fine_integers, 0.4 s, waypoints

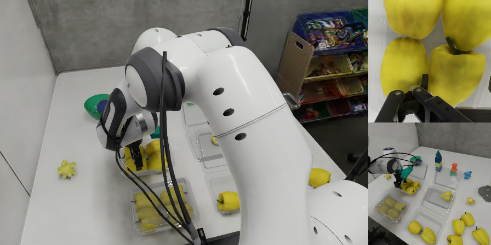R 593 219 60, 0 0 -100, -99 -13 0, 82. Camera -112 214 860, 73 -19 -66, -26 -97 0
59332,21947,6013,-23596,20736,4,8164

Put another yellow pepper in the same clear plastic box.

59450,21886,8657,-23579,20764,-7,8203
